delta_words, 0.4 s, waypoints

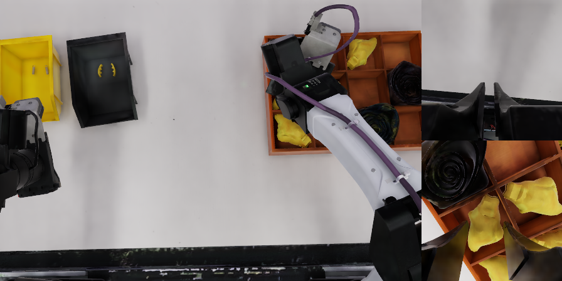R 176 799 274, 28 80 54, 90 -3 -42, 47. L -297 738 74, -4 96 27, 99 0 16, 12. Camera 863, 0 98 19, 100 0 0

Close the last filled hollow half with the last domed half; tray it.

R left 3 up 55 away 4 tipaway 7 tipleft 3 close 1 L right 0 close 1
